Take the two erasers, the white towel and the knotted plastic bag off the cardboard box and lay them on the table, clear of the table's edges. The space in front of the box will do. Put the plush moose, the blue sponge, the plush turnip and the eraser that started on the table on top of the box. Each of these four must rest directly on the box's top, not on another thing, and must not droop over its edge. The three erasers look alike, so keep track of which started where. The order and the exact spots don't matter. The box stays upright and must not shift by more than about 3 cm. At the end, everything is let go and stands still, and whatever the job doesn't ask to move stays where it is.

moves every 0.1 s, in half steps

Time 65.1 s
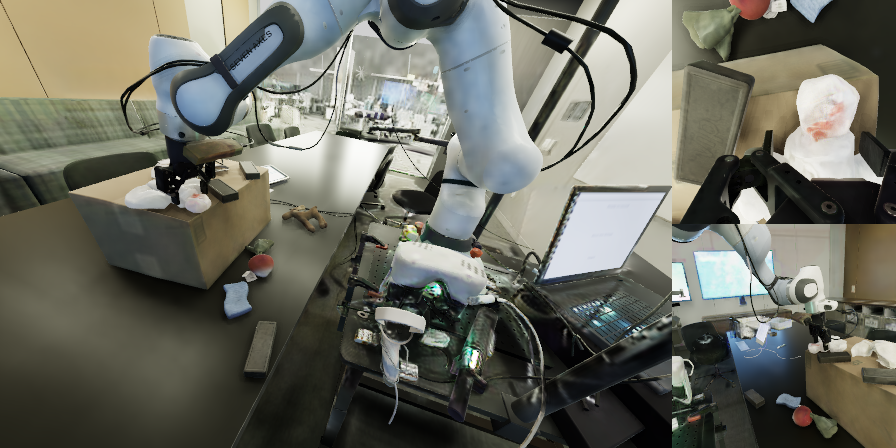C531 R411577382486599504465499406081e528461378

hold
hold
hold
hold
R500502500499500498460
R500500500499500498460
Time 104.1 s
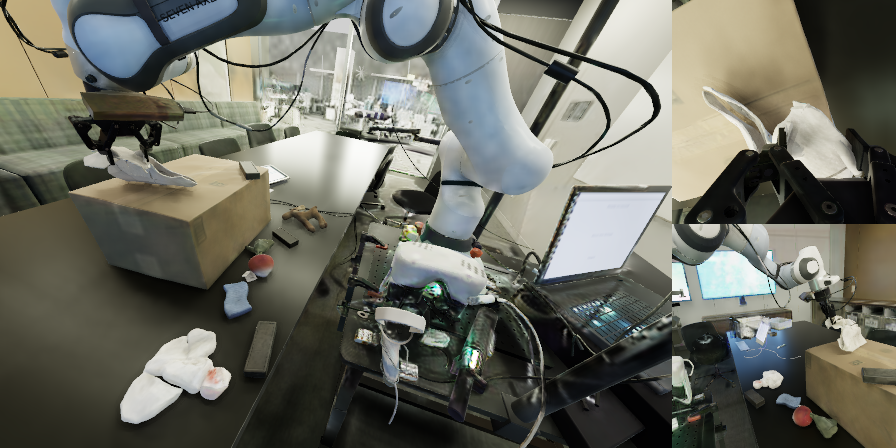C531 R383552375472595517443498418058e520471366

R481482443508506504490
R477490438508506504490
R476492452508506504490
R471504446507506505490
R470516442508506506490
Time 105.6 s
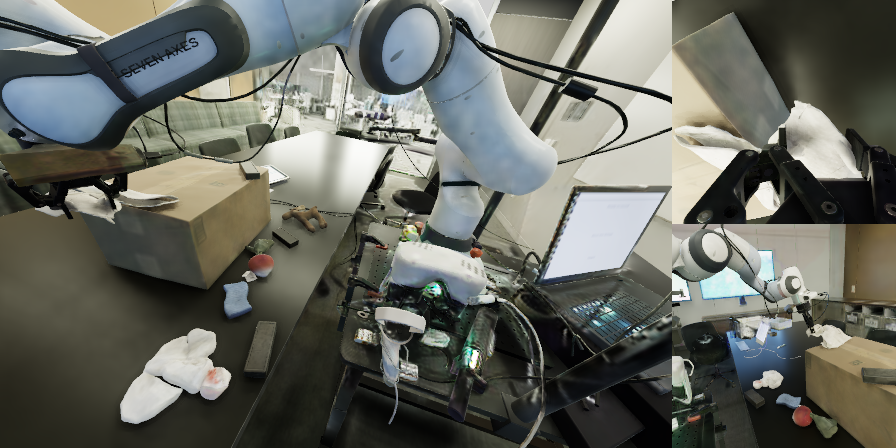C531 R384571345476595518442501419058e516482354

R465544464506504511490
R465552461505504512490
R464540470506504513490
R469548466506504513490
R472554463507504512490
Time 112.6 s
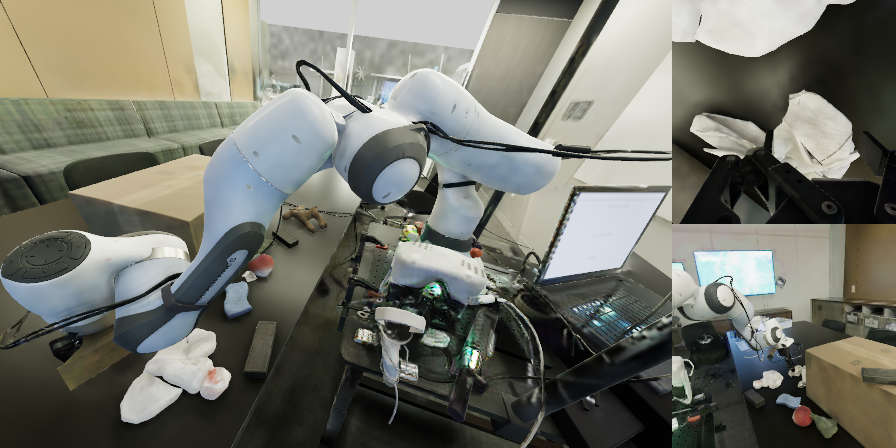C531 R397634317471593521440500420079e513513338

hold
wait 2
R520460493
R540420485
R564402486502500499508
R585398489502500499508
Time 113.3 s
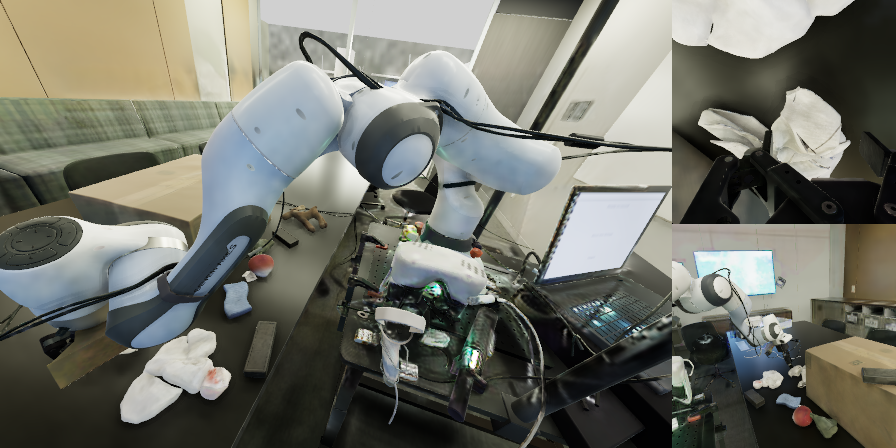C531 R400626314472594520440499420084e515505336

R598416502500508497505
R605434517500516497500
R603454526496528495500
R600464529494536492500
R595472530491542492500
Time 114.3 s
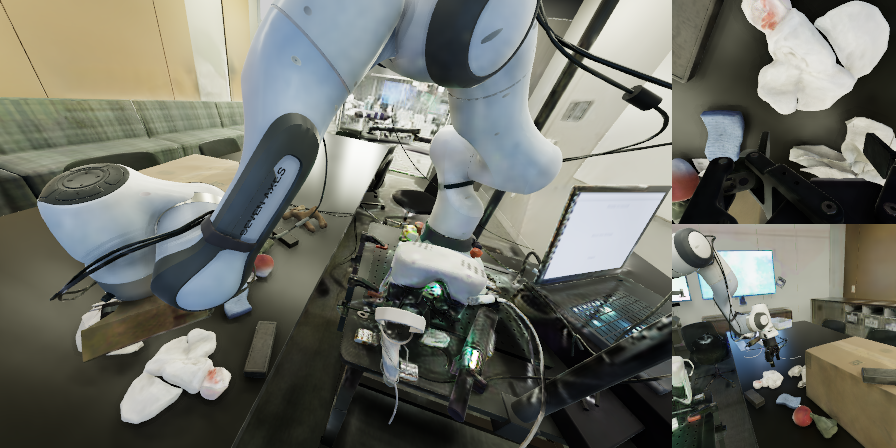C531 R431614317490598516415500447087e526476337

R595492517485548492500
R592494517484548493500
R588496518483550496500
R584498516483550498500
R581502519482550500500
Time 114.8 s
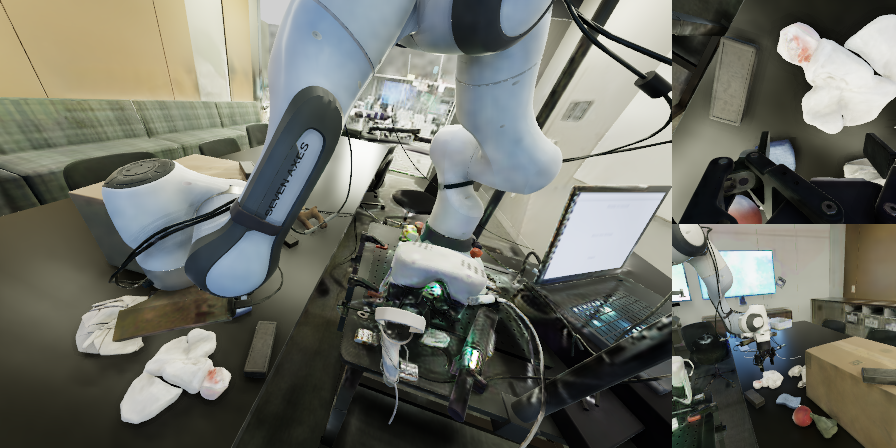C531 R448615319499600509404502471087e530468339

R578504519482550500500
R576506520483546501500
R573508520484542503500
R573512520488532505500
R572516518493524504500
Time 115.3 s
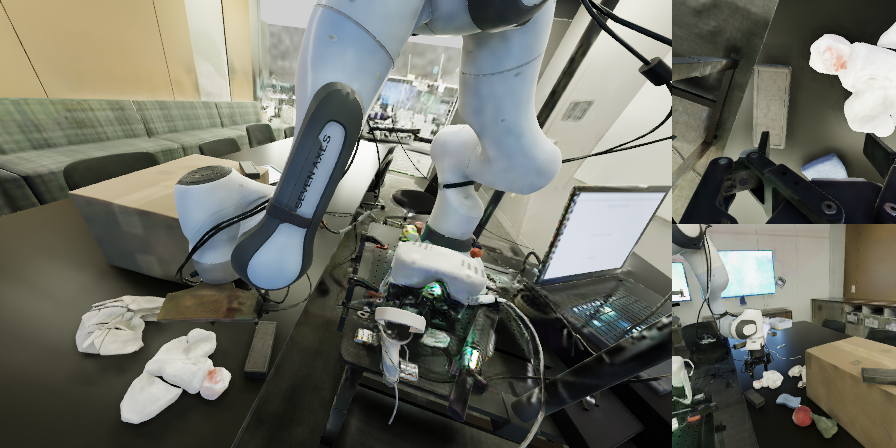C531 R463618322502600500400502491087e532463343

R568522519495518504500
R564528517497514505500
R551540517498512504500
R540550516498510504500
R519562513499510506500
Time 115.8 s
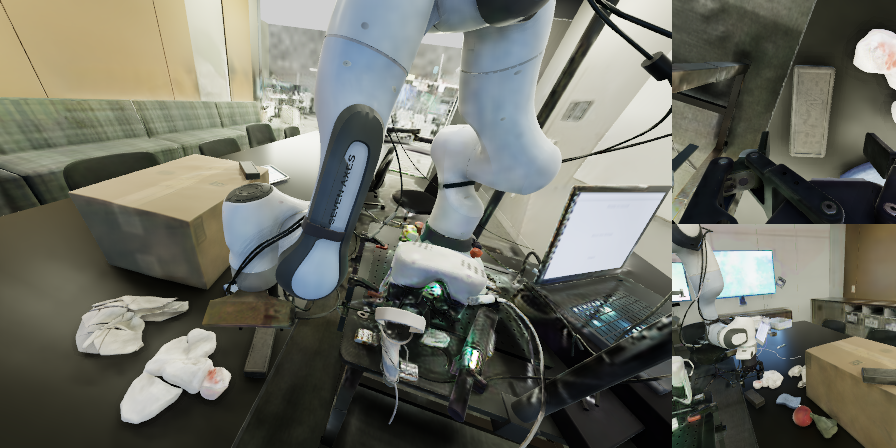C531 R476624323502600498400502494087e532463343

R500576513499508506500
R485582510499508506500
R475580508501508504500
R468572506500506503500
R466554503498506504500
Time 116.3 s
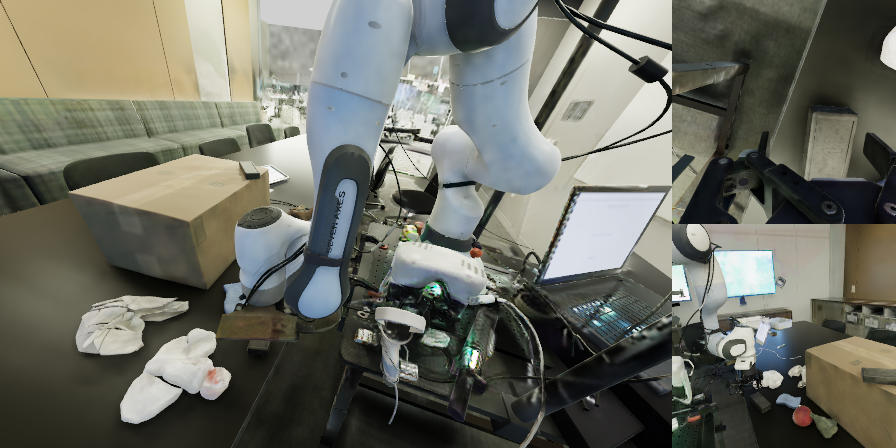C531 R478634324502600499400502496087e527470341

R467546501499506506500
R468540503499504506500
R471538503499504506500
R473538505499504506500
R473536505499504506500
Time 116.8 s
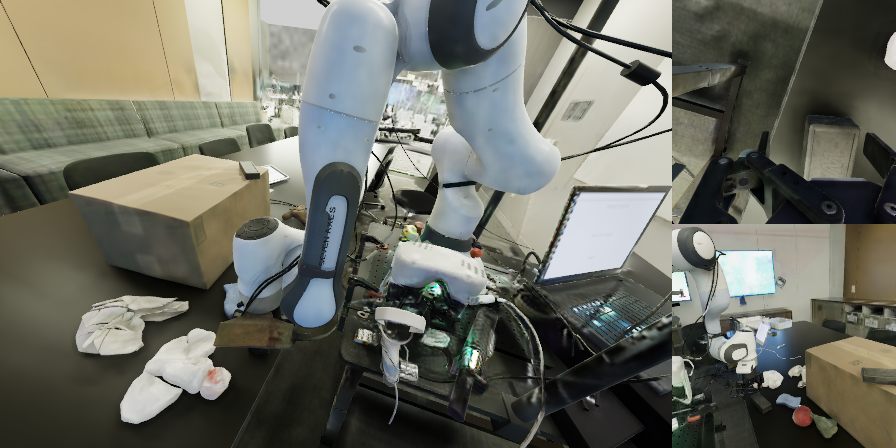C531 R477640324502600498400502496087e524475341

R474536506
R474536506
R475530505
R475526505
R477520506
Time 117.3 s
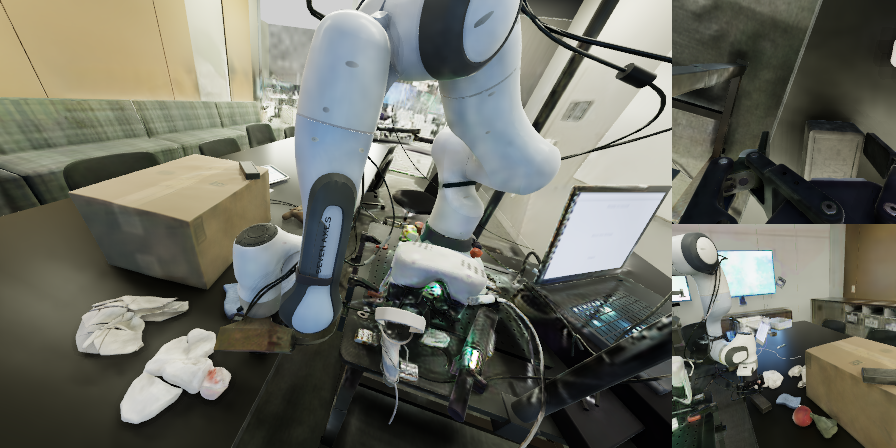C531 R476643323502600498400502496087e523478340

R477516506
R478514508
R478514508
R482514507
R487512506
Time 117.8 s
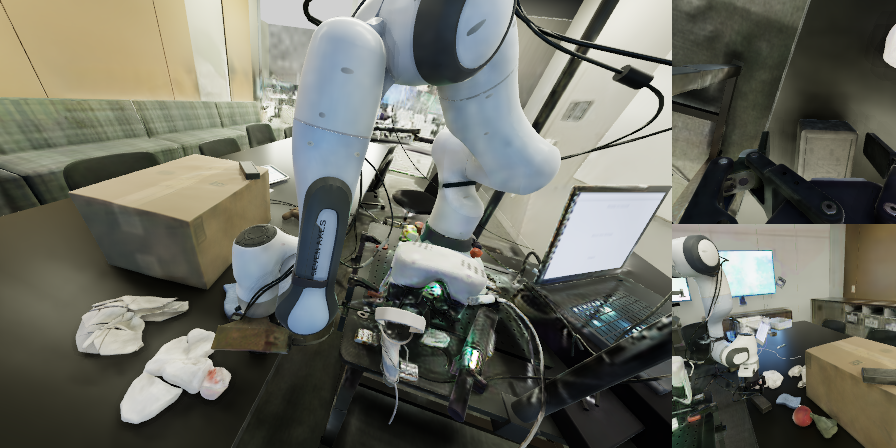C531 R474644324500600498400500498087e522479340

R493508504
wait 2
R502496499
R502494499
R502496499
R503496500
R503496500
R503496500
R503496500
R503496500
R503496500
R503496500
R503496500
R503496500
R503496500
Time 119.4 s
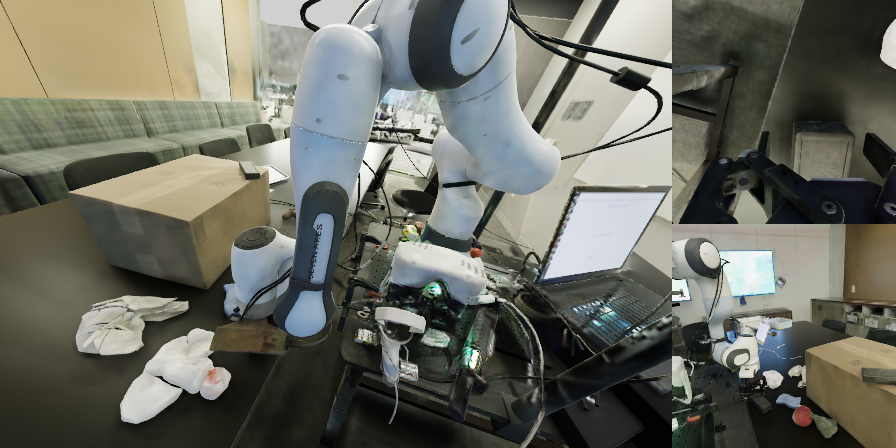C531 R473645324499600498400499498087e521480340

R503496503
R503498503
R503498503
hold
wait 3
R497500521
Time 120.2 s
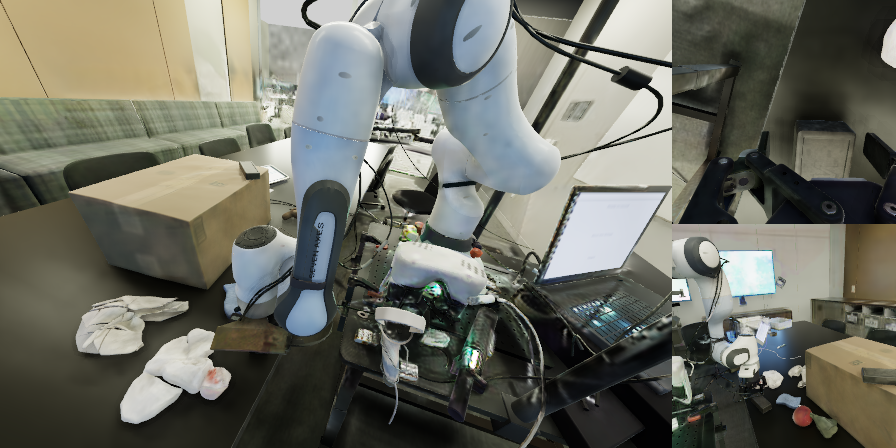C531 R474645324499600498400499498087e522480340

R495500535
R495500544
R495500535
R494500531
R495500525
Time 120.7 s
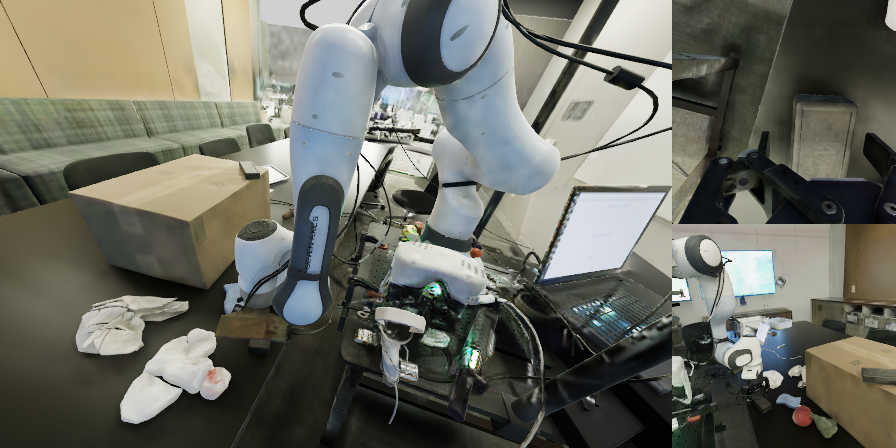C531 R473645330500600499400500498087e521480342

R495500522
R495500519
R494500518
R494500518
R494500518
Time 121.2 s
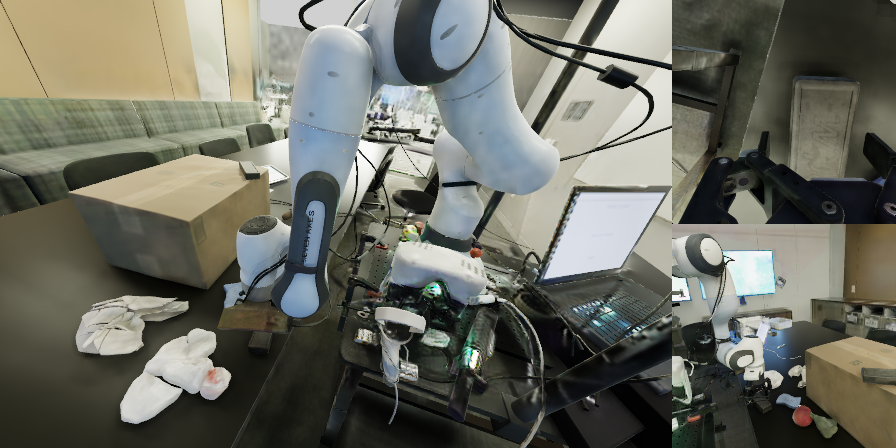C531 R473645335501600499400501499087e520479345

R495500512
R497500505
hold
R497500497
R496500495
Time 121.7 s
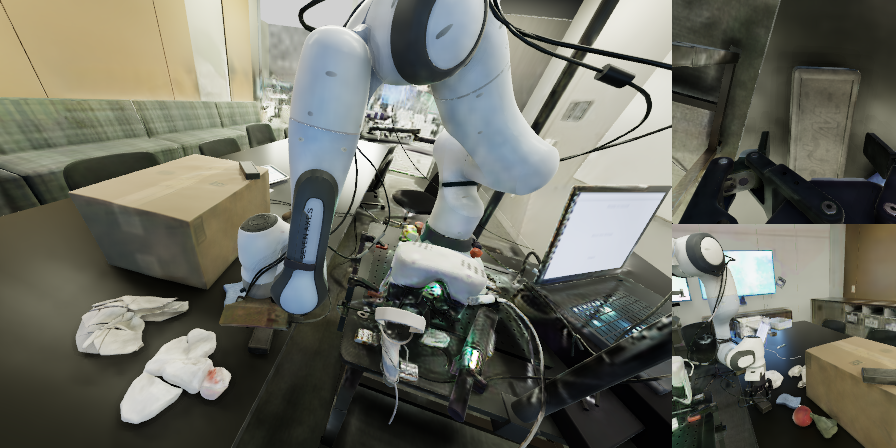C531 R473645337501600499400501499087e519479346

R496500495
R499500496
hold
hold
hold
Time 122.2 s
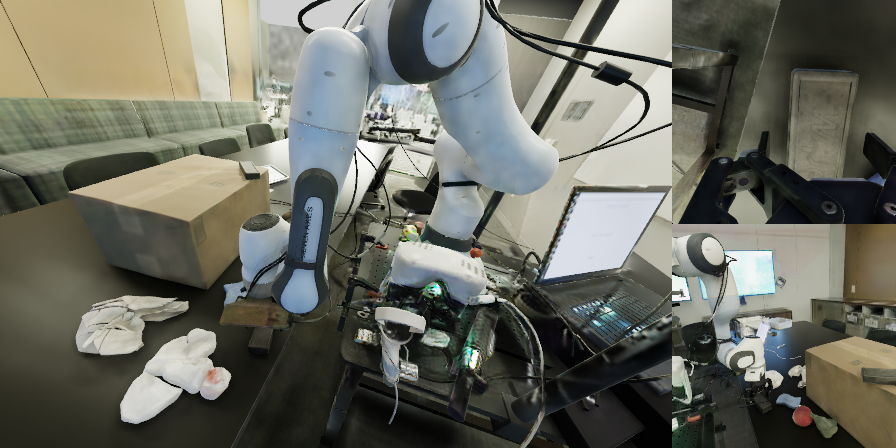C531 R472645336500600498400500498087e519479347

hold
hold
hold
hold
R500500500500502500460
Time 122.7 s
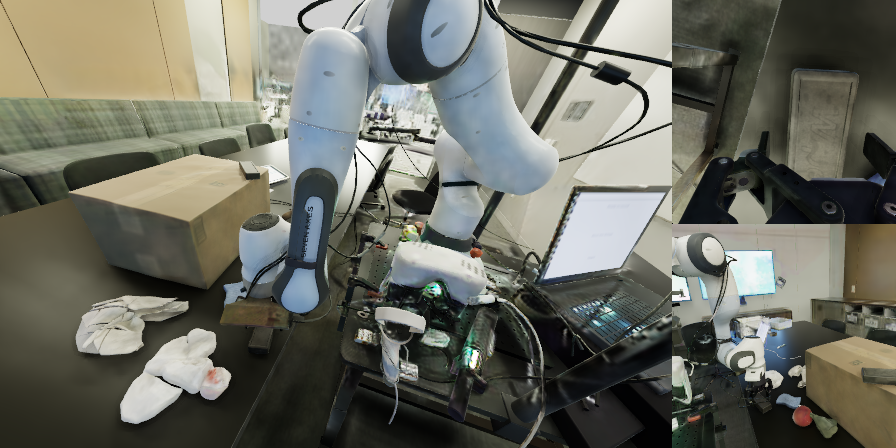C531 R472645336500600498400500497085e519479347

R500500500500502500460
R500500500500502500460
R500500500500502500460
R500500500500502500460
R500500500500502500460
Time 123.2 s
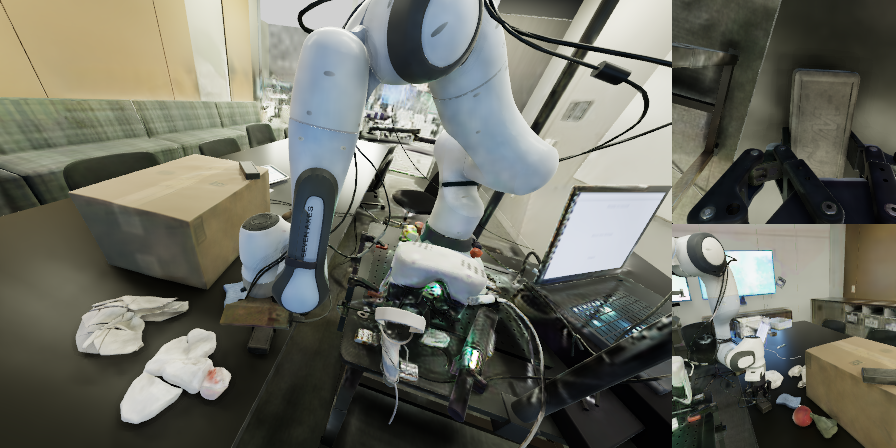C531 R472645336500600498400500497052e519479347

R500502500500502500460
R500502500500502500460
R500502500500502500460
R499502498
R499500498
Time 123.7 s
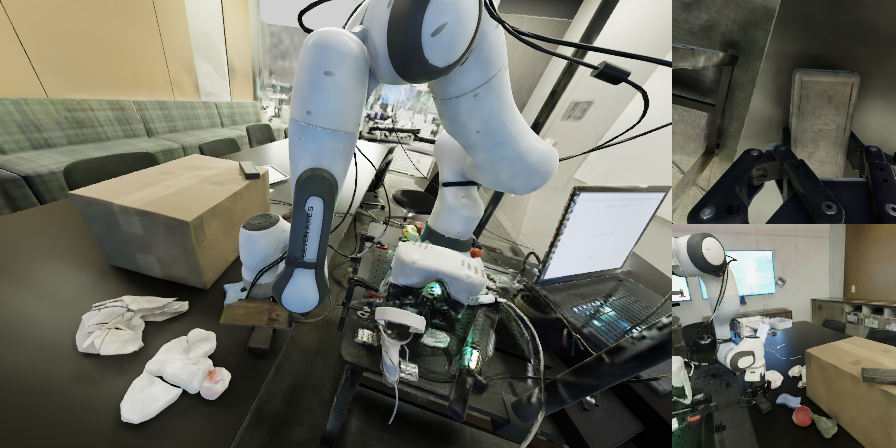C531 R472645336500600498400500498052e519479347

hold
hold
R495454504
R495408509500502500490
R489368527
R489342546
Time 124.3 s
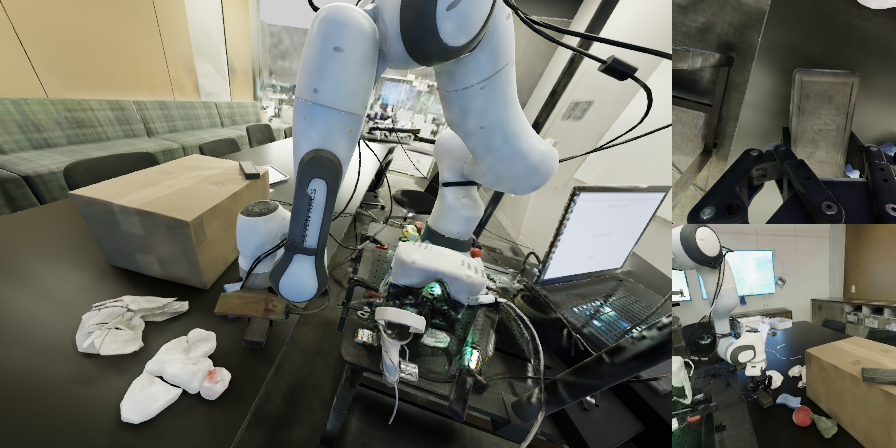C531 R469635337498600497400498500052e523472349

R486340561
R484346568502498493490
R482362569502496493490
R477374569501496494490
R470382564501496494490
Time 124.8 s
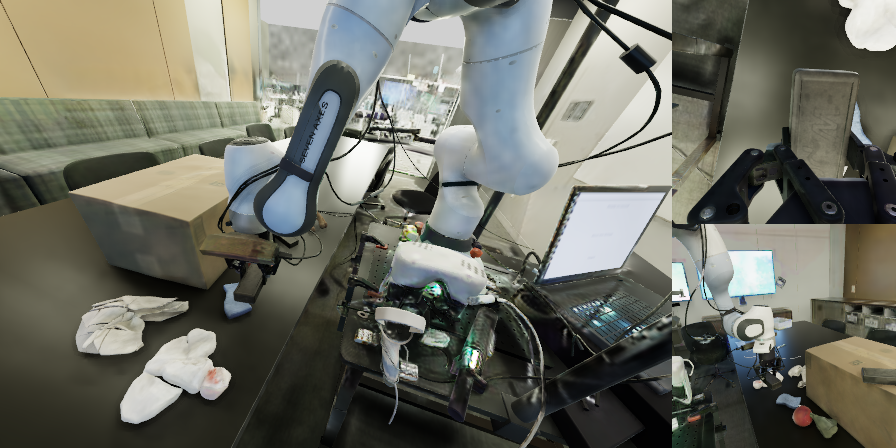C531 R462609349498600498400498503052e536455357

R466384559501496494490
R458378556502496496490
R448372553500496497490
R442366549
R439362546
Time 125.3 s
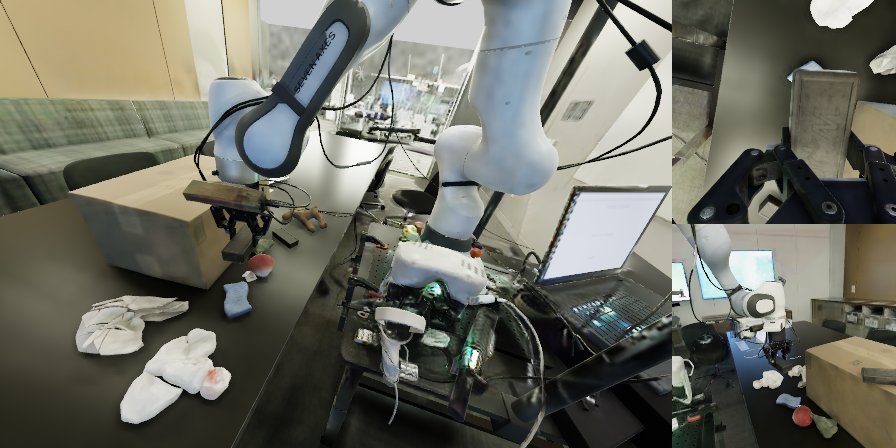C531 R453587360498600498400498504052e545447363

R436374545499496496490
R436388545501496494490
R436416548501494494490
R434440549501494494490
R433466551501492494490
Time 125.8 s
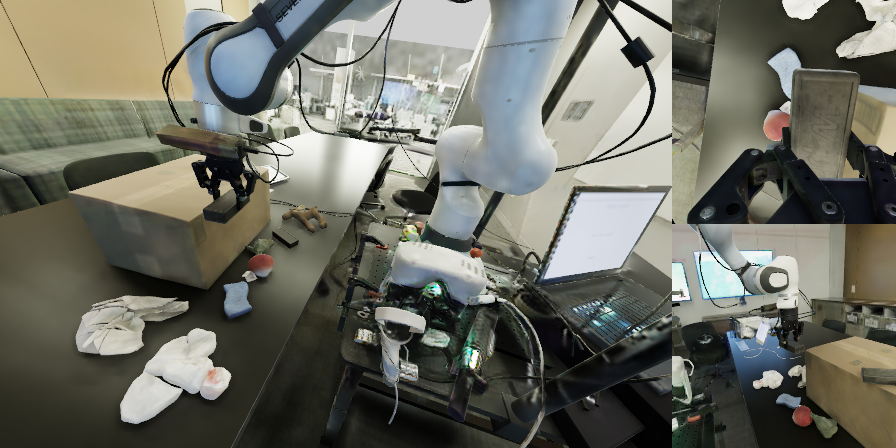C531 R442568368498600497400498506052e548445367

R431484552502492496490
R427502550501492494490
R425514547501494494490
R422520544501494494490
R421524540498494494490
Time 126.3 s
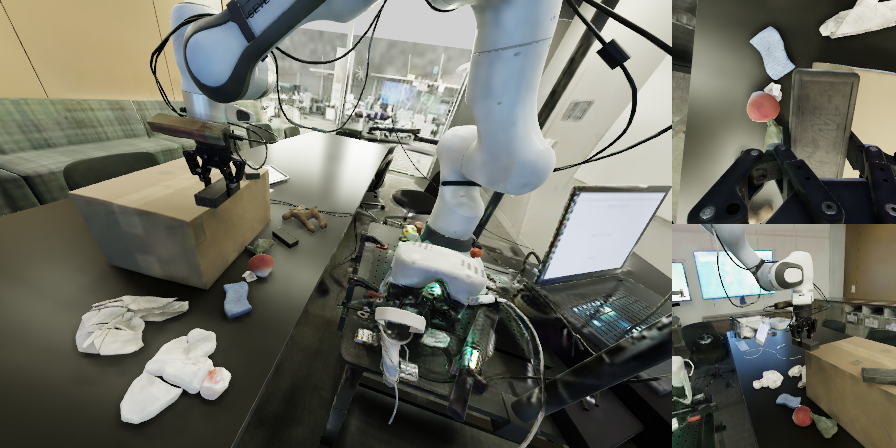C531 R432567379498600500400498506052e541449368

R420526535496494495490
R419526534496494495490
R418530532496494495490
R418532529495492497490
R435526515495492497490
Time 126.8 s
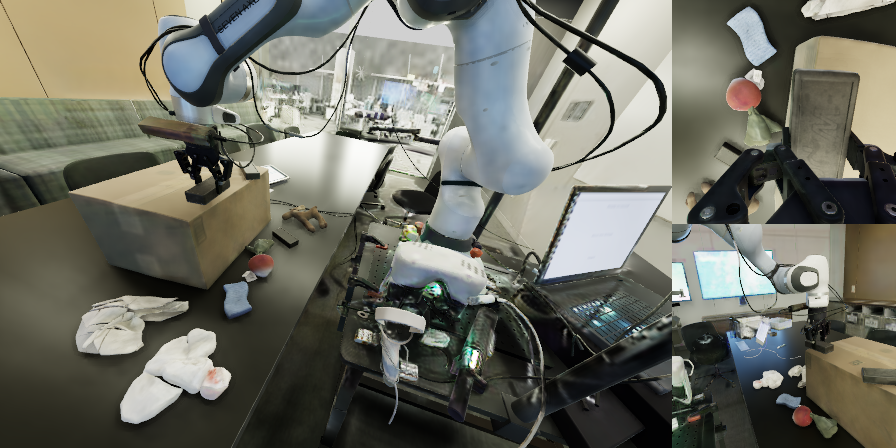C531 R422570387498600501400498506052e532456369

R441526510493492495490
R444524505493492495490
R446522504493492495490
R456518497493494498490
R461520494493494498490
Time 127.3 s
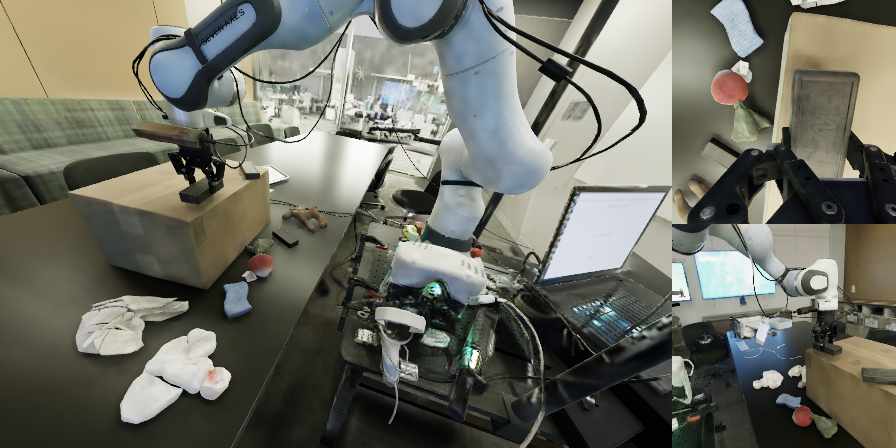C531 R414574393499600501400499506052e525464371

R465520490493492498490
R470520489493492498490
R470518489493492498490
R473518489492492496490
R473518489492492496490
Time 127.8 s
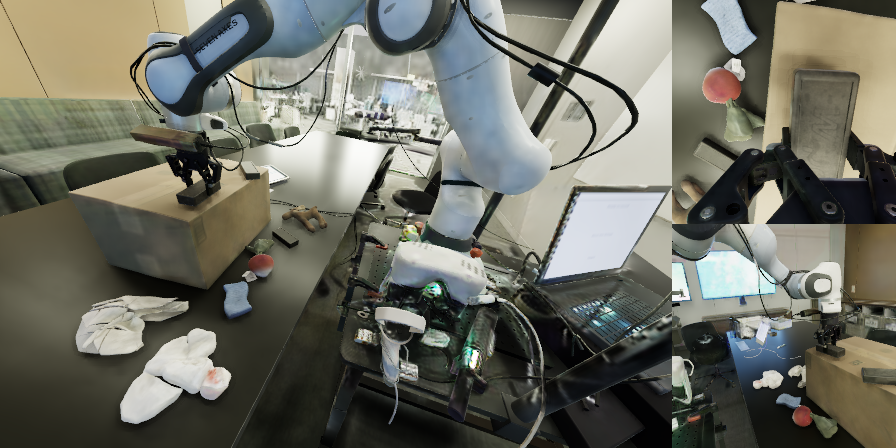C531 R411577394499600501400499506052e522467372

R473518489492492496490
R476514486493494498490
R480512483493494498490
R485508482493494498490
R488506479493492498490
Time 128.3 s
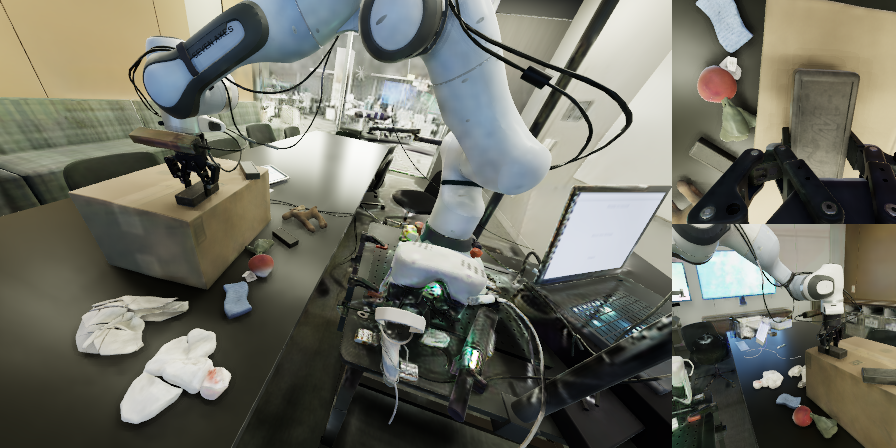C531 R409578395499600501400499505052e520470372

R489504481493494498490
R489504483495494497490
R492504491
R495504497
hold
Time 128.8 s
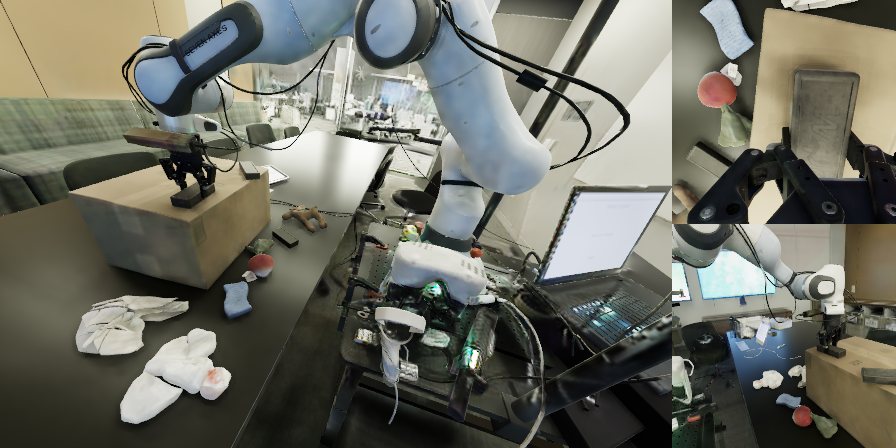C531 R407579393500600498400500503052e519472372

hold
hold
hold
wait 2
R501500502500500500522
R501500502500500500522
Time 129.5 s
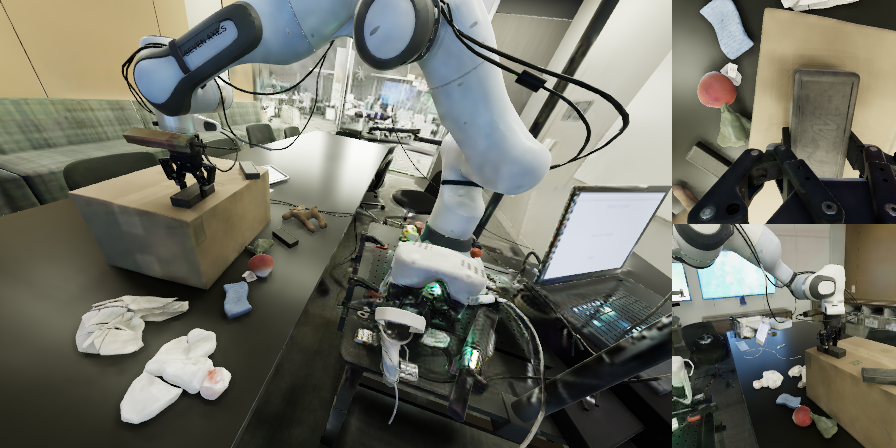C531 R407579393500600498400500502055e519472372

R501500502500500500522
R503500500500500500516
R502498499501500502507
R500496497
R500496497
R500496497
R500496497
R500496497
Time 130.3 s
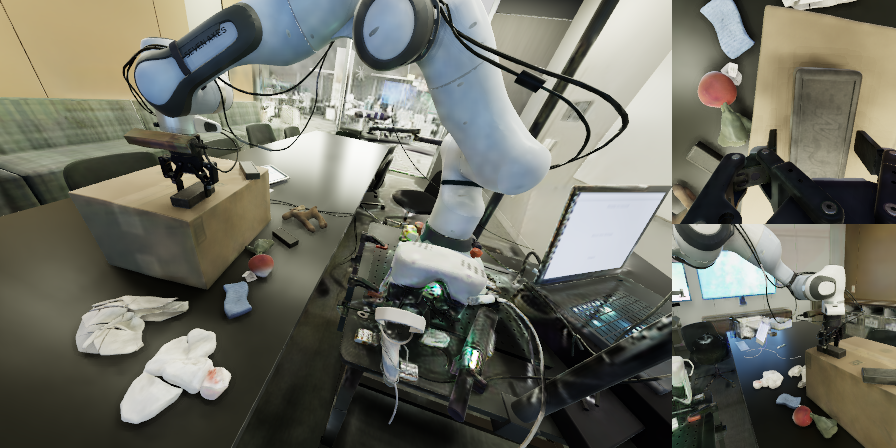C531 R407579393500600498400501502074e518472372

hold
hold
R500450503
R497404505
R505364506500502500513
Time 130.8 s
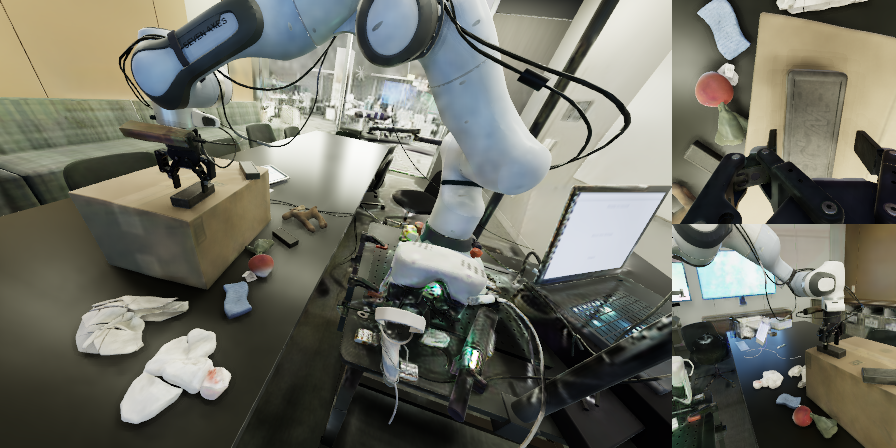C531 R406573392498600497400498502075e520470372

R518342506500500497513
R546376506503500495510
R569418505505498493500
R587470501508492494500
R600504498509488492500
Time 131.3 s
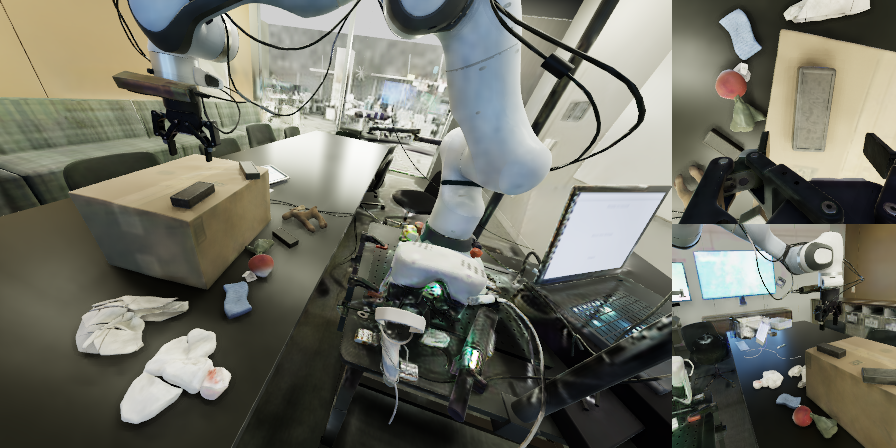C531 R411553392497600497400497501087e528460372

R600524498512482495500
R597530498513476497500
R595534499514474498500
R592534499514472501500
R587538498514472501500
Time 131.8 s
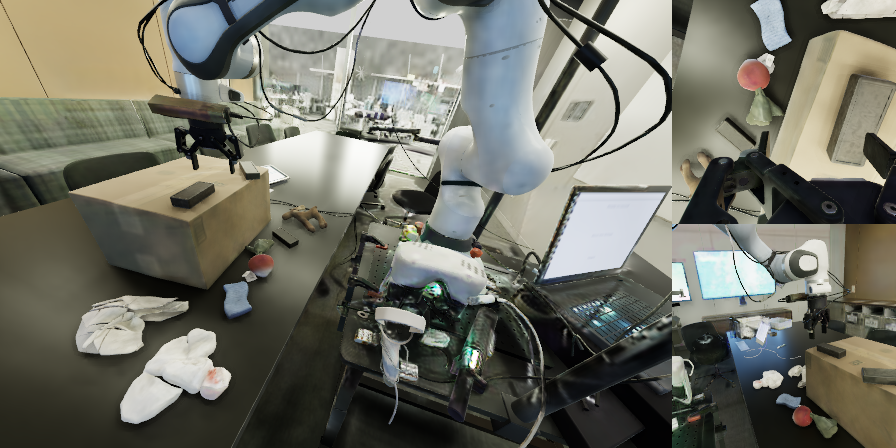C531 R427560391499600504401500487087e538451370

R582540499513472503500
R577544499513472503500
R572546500513472503500
R565550500514472504500
R560552500514472504500
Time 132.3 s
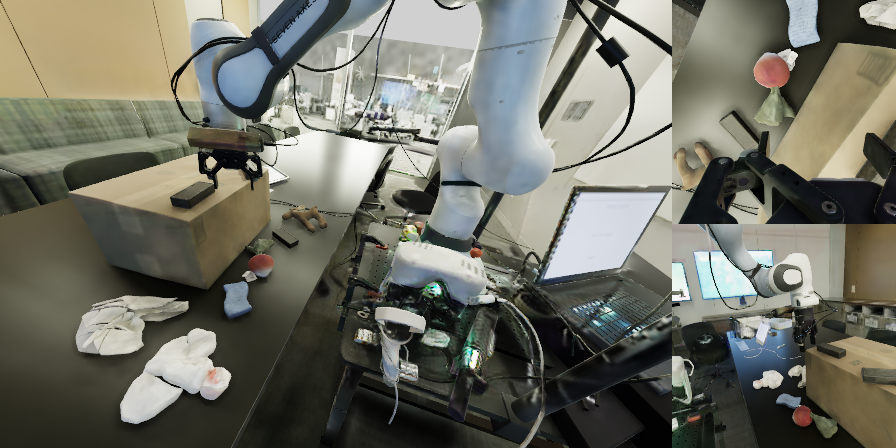C531 R440570389497599510404500471087e545446370

R554556499514472504500
R550558500512472505500
R543560501511474504500
R537562503511476504500
R531564506508482504500
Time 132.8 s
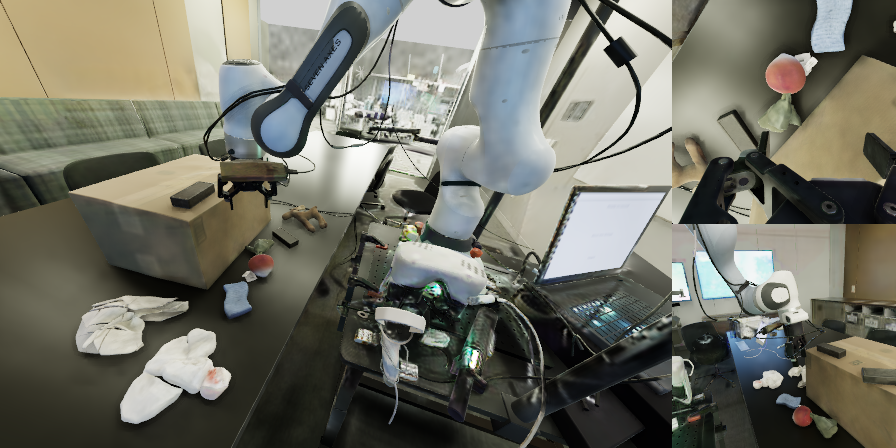C531 R448581387493599515409500459087e547445369

R525568505507488502500
R519574507506492501500
R512580508506494501500
R508584509506496501500
R505586512
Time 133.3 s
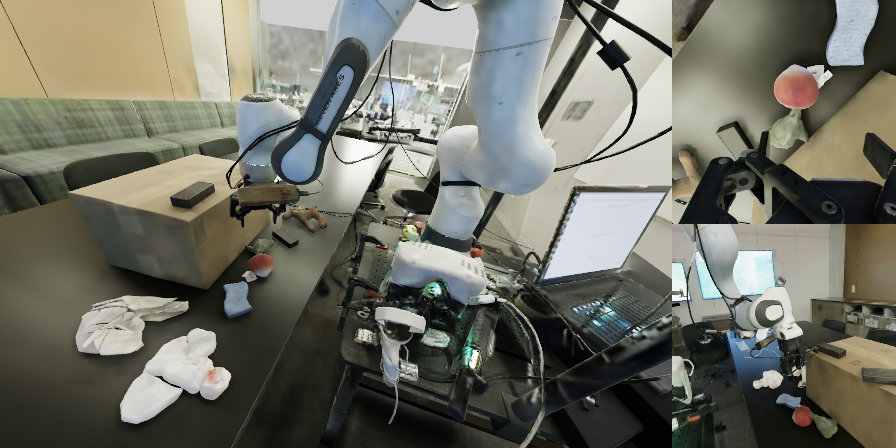C531 R455595386491598515411499454087e542449368

R503588513
R500588513
R497584515
R494576515
R492566515
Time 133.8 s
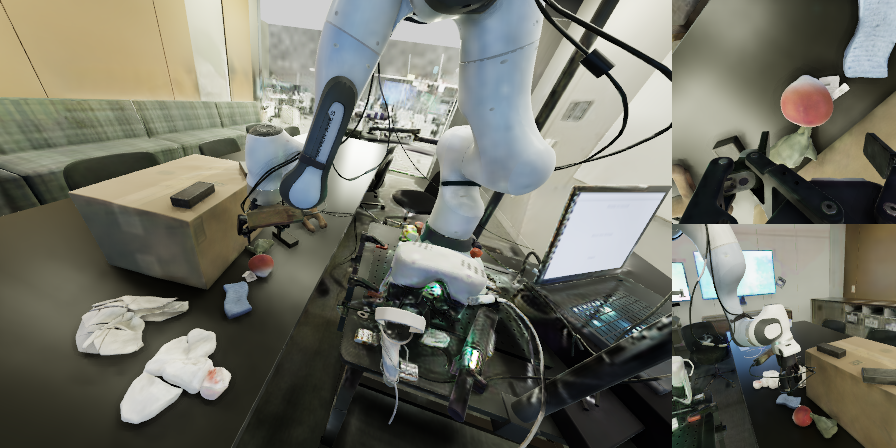C531 R458608387491598516412500452087e534455366

R486546514
R480538514
R477532514
R477532514
R479534512
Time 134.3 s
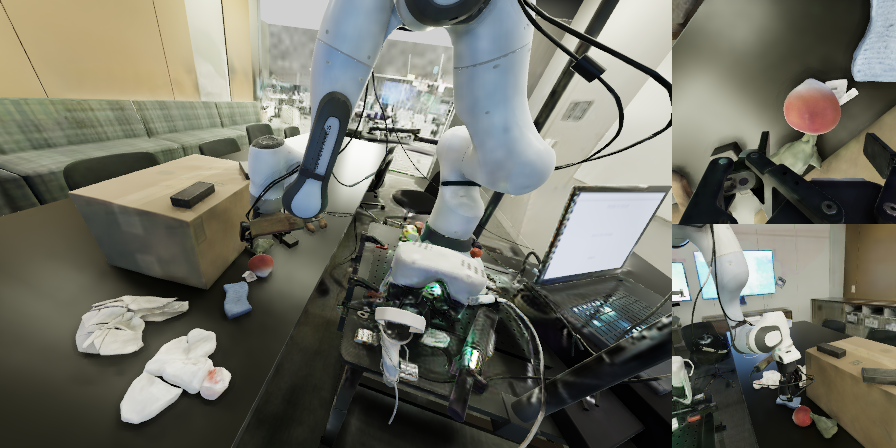C531 R459614388491598517412500452087e530459365

R479534512
R478534511
R479534509
R478530508
R478524505
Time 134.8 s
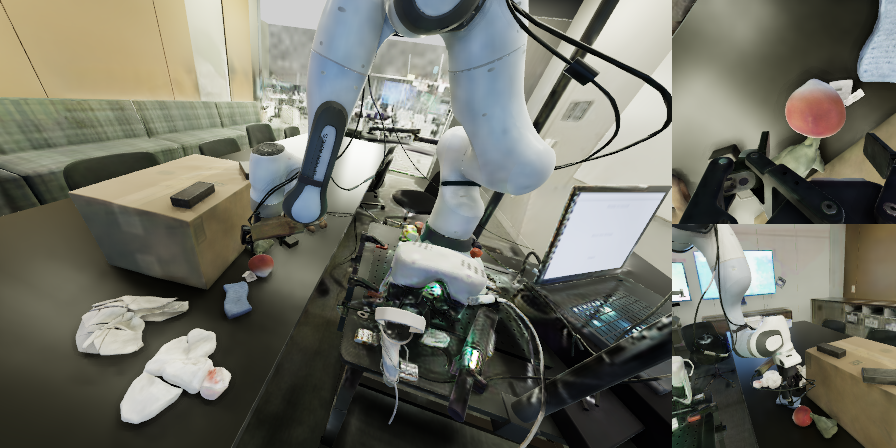C531 R459618389491598518412501452087e527461365

R478518505
R480514504
R480514504
R484514503
R488512502
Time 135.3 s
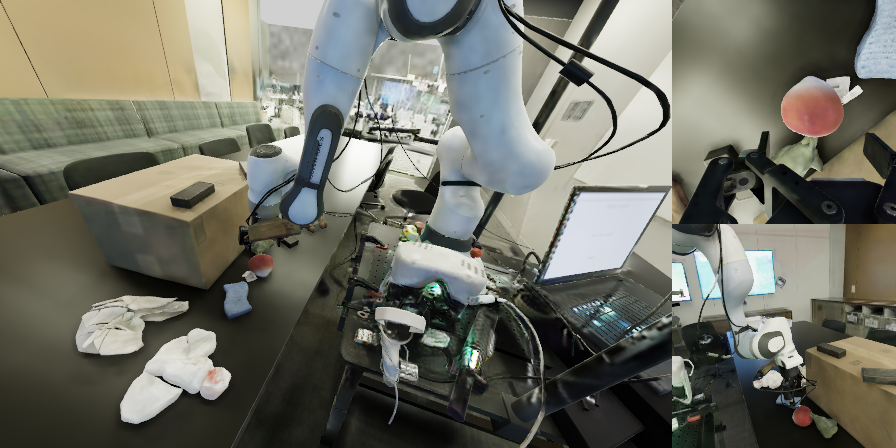C531 R457619389491598518412500453087e526463365

R494508499
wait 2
R502496499
R503494500
R503494500
R503494500
R503494500
R503494500
R503494500
R503494500
R503496500
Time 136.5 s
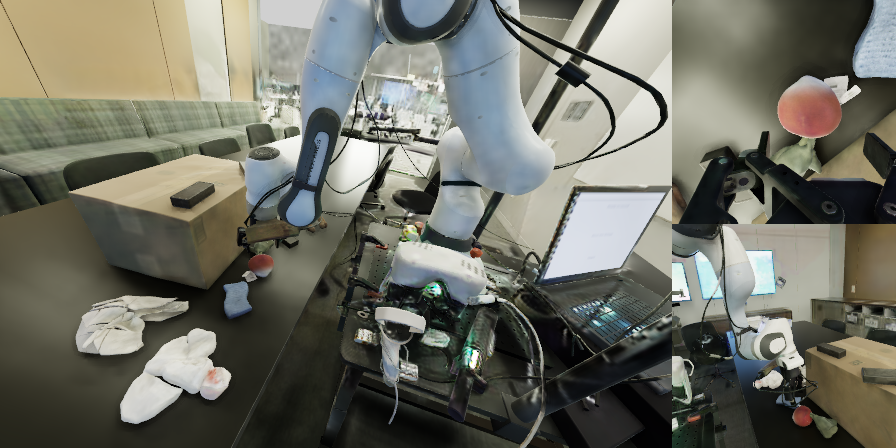C531 R456620389491598518411500454087e525464365

R506496501
R506498501
R506500501
R506500501
R506500501
hold
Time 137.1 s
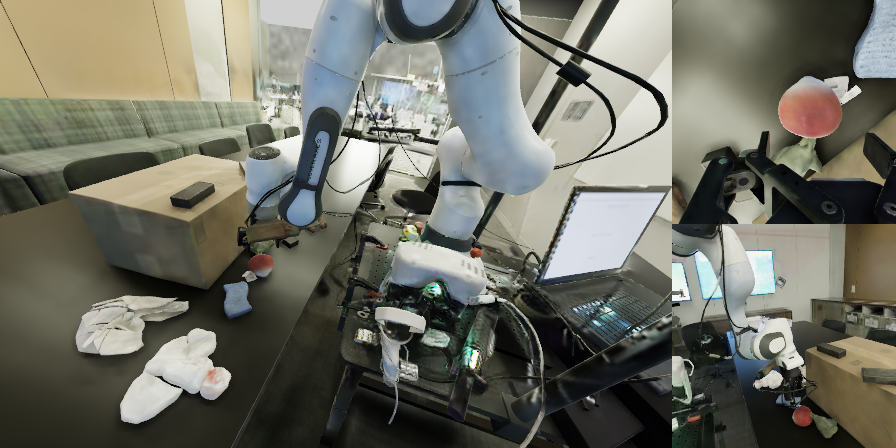C531 R456620389491598517411500454087e525464365

hold
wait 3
R494530502
R488556502500502500500
R484578503
R476582502
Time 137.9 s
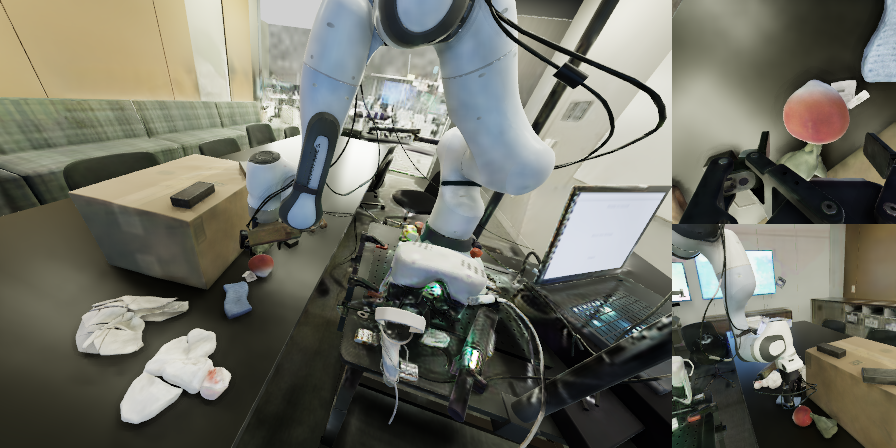C531 R458623389492598518411501453087e524465365

R471584503
R470576504
R471568503497504505500
R473560502497504505500
R474552500497504505500
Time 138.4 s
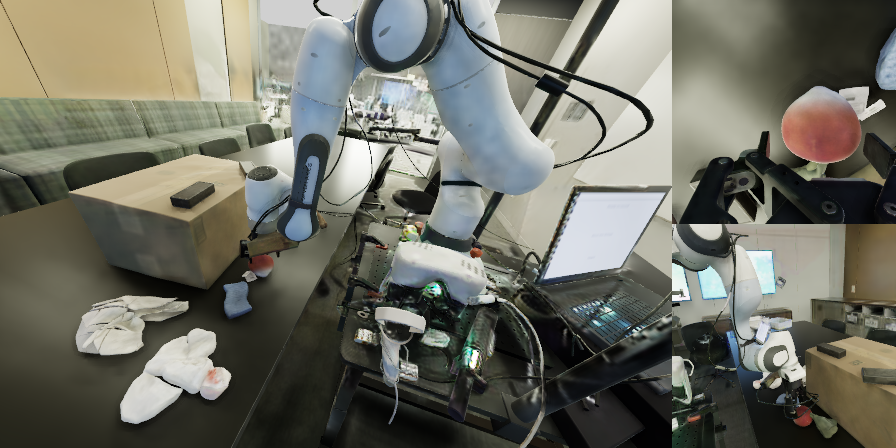C531 R456633391493598518412503453087e518474365

R476544499497504505500
R477542498497504505500
R477540498497504505500
R480542498497504505500
R480540498497504505500
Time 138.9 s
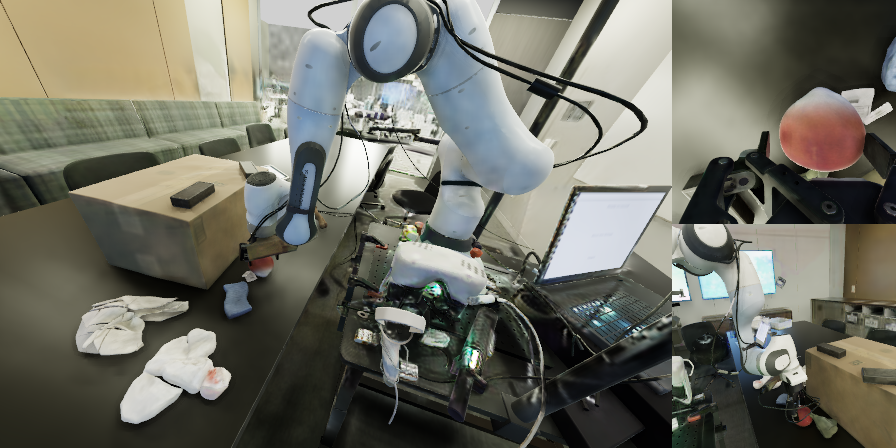C531 R456637392493598518412503453087e516477365

R482536497497504505500
R482530497497504505500
R483526496497504505500
R486524496497504505500
R486524496497504505500
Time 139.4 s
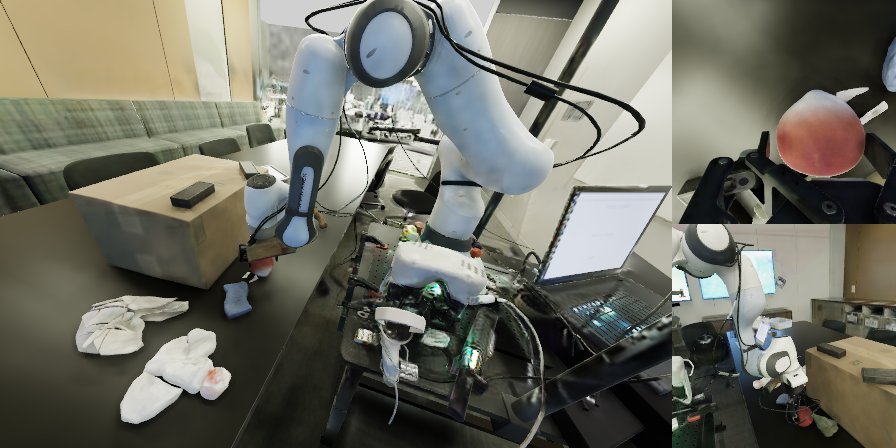C531 R455638391492598518412501453087e515479366

R487522497
R492516499
R494510499
hold
R497496500
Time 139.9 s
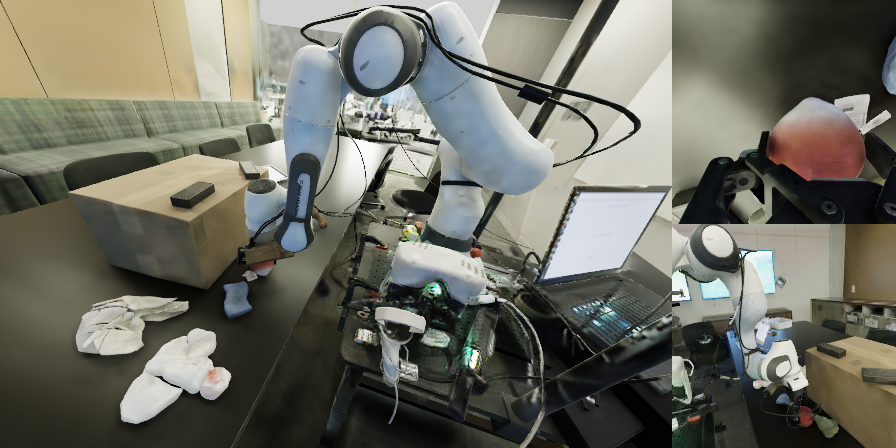C531 R453642391491598517411500455087e513482366

R499492498
R502492499
R503494500
R504494499
R504494499
R504494499
R504494499
R504494499
R504494499
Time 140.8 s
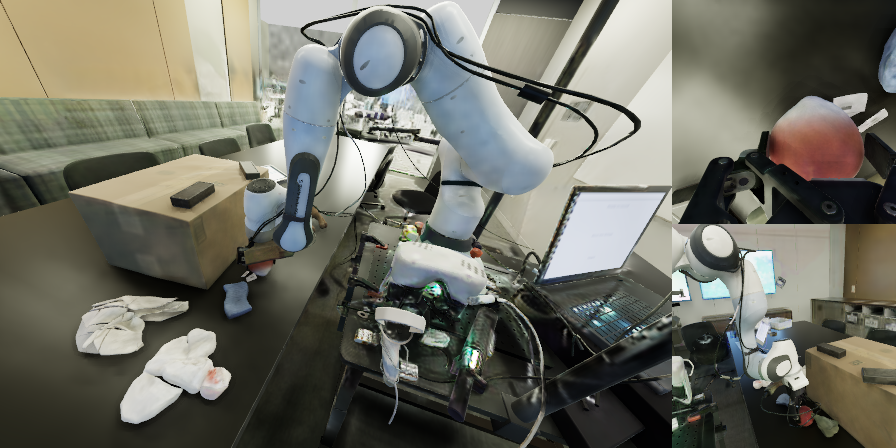C531 R453641391490598517411499454087e514482366

R506496501
R506498501
R506500501
hold
hold
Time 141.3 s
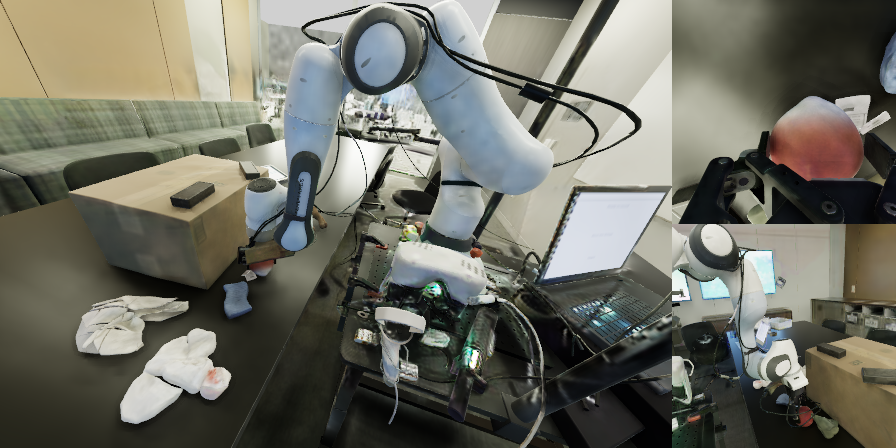C531 R453641391491598517411500454087e514481366

hold
hold
hold
R500500500500500500460
R500500500500500500460
